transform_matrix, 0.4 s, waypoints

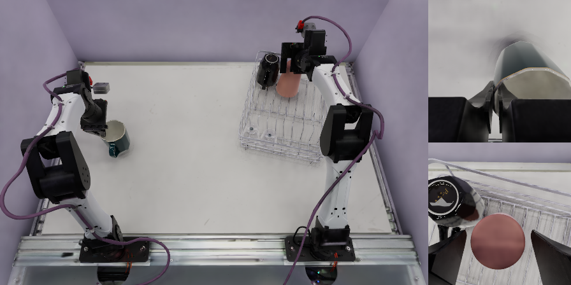R 610 -279 151, 78 4 -62, 3 -100 -3, 83. L 357 379 108, 31 1 -95, 1 -100 -1, 5. Camera -165 16 968, 49 -1 -87, 0 -100 1
right matrix: 0.619 0.031 0.785 0.610 -0.001 -0.999 0.041 -0.279 0.785 -0.026 -0.619 0.151; gripper: 0.083
left matrix: 0.950 0.008 0.313 0.357 0.005 -1.000 0.011 0.379 0.313 -0.009 -0.950 0.108; gripper: 0.005

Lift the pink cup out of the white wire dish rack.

right matrix: 0.632 0.040 0.774 0.611 0.019 -0.999 0.035 -0.279 0.775 -0.007 -0.632 0.137; gripper: 0.082
left matrix: 0.950 -0.001 0.312 0.359 -0.003 -1.000 0.006 0.377 0.312 -0.007 -0.950 0.099; gripper: 0.000
